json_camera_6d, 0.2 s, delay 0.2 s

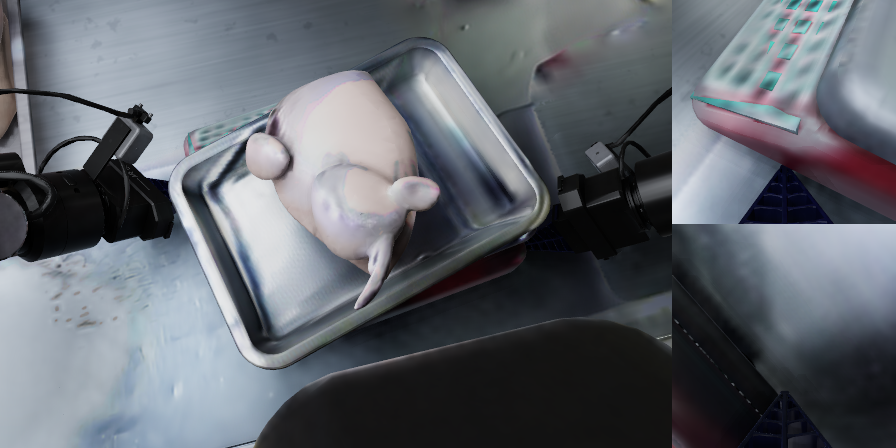R 229 24 773, -73 25 64, 63 61 48, 0. L -183 -45 792, 63 -22 75, 70 58 -41, 0. Camera 767, 0 -30 -95
{"right": {"position": [0.229, 0.024, 0.773], "rotation": [0.272, -0.751, 0.602, 0.629, 0.612, 0.479], "gripper": 0.000}, "left": {"position": [-0.183, -0.045, 0.792], "rotation": [0.345, -0.781, -0.520, 0.700, 0.583, -0.412], "gripper": 0.000}}

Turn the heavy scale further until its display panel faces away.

{"right": {"position": [0.218, 0.035, 0.763], "rotation": [0.253, -0.745, 0.617, 0.615, 0.616, 0.492], "gripper": 0.000}, "left": {"position": [-0.164, -0.061, 0.782], "rotation": [0.328, -0.766, -0.553, 0.679, 0.598, -0.426], "gripper": 0.000}}
